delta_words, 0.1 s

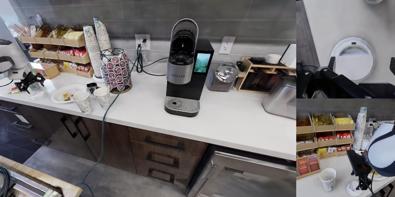R -789 442 701, -24 95 22, 50 -7 86, 88. Camera 495, -2 61 79, 100 3 0

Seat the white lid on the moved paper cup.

R left 1 down 4 near 8 tipnear 8 ccw 7 tipright 10 open 1
